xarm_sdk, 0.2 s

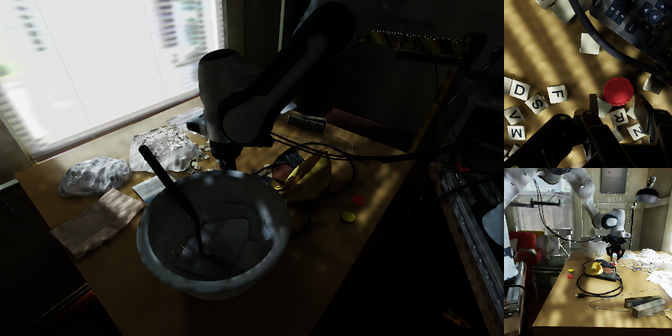R 665 3 28, -1 0 -100, -56 83 1, 40. Camera 474 476 520, 20 -74 -65, -96 -26 0
arm.set_servo_cartesian([665.3, 3.4, 27.7, 179.6, -0.4, -146.1])
arm.set_gripper_position(389)

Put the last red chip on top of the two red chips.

arm.set_servo_cartesian([656.0, 2.7, 34.1, 179.7, -0.1, -146.9])
arm.set_gripper_position(387)
